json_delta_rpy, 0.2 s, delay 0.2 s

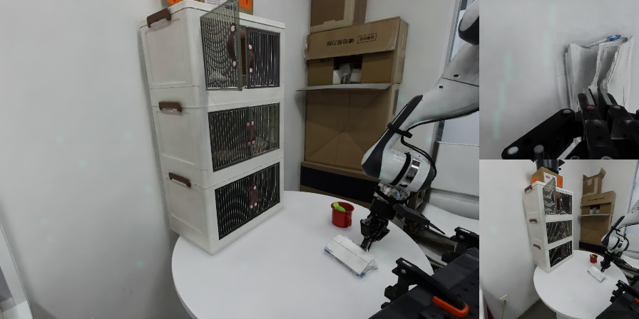R 441 -164 53, 3 47 -88, 13 87 47, 9. Camera 22 510 586, 85 -44 -29, -48 -88 -5

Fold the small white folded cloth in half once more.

{"arm": {"position": {"x": 0.2, "y": 0.7, "z": -0.1}, "rotation": {"roll": 0.0, "pitch": 0.1, "yaw": -0.1}, "grip": 0.27}}
